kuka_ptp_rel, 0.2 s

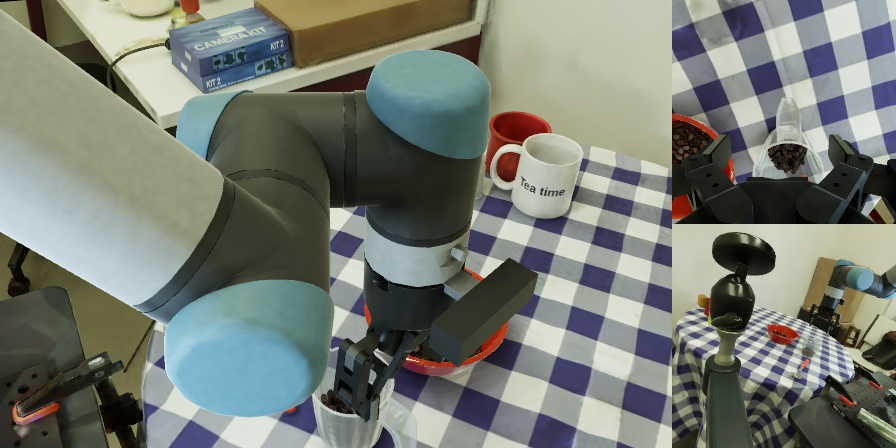R joints -219 -73 119 -136 -90 46, 473 -208 127, 0 0 -100, -100 -9 0, 85. Camera 198 -451 617, 48 59 -65, 77 -63 0

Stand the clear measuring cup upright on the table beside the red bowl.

PTP_REL {A1 -0.02, A2 0.10, A3 0.04, A4 -0.16, A5 0.00, A6 -0.02}
GRIP(81.3)
